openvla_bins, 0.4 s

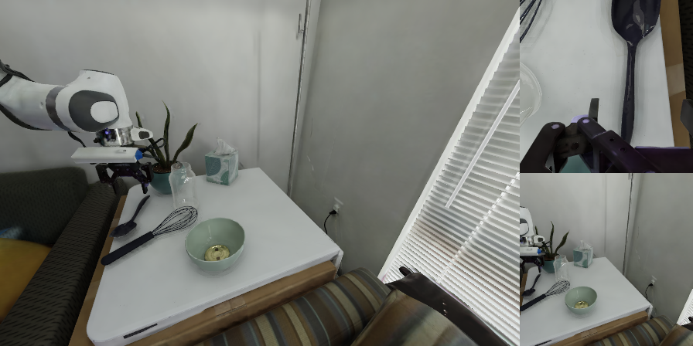R -415 62 612, -7 89 44, -98 2 -19, 77. Camera 439, 5 -89 -45

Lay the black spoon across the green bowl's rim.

128 128 128 128 128 128 221
